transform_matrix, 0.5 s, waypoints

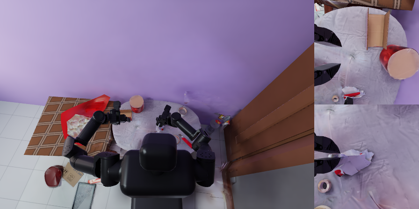R 440 -18 68, 3 21 -98, -39 -90 -20, 9. L 420 251 206, 25 -23 -94, 1 -97 24, 38. Camera -89 12 1426, 48 -1 -88, 0 -100 1
right matrix: 0.921 -0.389 0.029 0.440 -0.386 -0.899 0.205 -0.018 -0.054 -0.200 -0.978 0.068; gripper: 0.009
left matrix: 0.969 0.008 0.246 0.420 0.068 -0.970 -0.235 0.251 0.236 0.244 -0.940 0.206; gripper: 0.038

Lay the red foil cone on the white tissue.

right matrix: 0.916 -0.400 0.037 0.439 -0.398 -0.893 0.209 -0.014 -0.051 -0.206 -0.977 0.067; gripper: 0.022
left matrix: 0.970 0.009 0.243 0.419 0.068 -0.969 -0.236 0.251 0.234 0.245 -0.941 0.205; gripper: 0.039
